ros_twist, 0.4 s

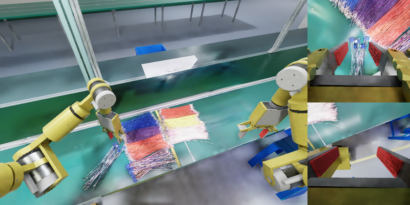R 413 -429 191, -1 0 -100, -1 -100 0, 83. L 467 201 92, 0 0 -100, -45 -89 0, 49. Base. Camera 59 1 764, 71 0 -71, -1 -100 -1

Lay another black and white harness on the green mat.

right_twist: {linear: {x: 0.000, y: 0.000, z: 0.000}, angular: {x: 0.00, y: 0.00, z: 0.00}}
right_gripper: {position: 0.083}
left_twist: {linear: {x: -0.013, y: -0.025, z: -0.066}, angular: {x: 0.01, y: 0.01, z: 0.00}}
left_gripper: {position: 0.050}
cmd_vel: {linear: {x: 0.000, y: 0.000}, angular: {z: 0.000}}
